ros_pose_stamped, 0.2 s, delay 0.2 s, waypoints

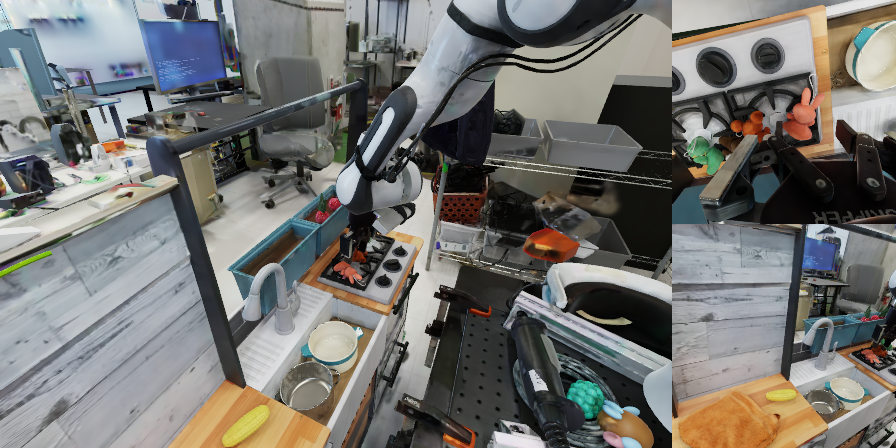R 612 -229 107, 12 0 -99, 15 99 2, 65. Camera 306 434 644, 41 -75 -52, -88 -48 0
pose: {position: {x: 0.6115, y: -0.2286, z: 0.1066}, orientation: {x: 0.075, y: 0.995, z: 0.005, w: 0.062}}
gripper: {position: 0.0650}

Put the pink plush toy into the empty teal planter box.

pose: {position: {x: 0.6219, y: -0.2316, z: 0.0570}, orientation: {x: 0.092, y: 0.994, z: -0.004, w: 0.052}}
gripper: {position: 0.0659}
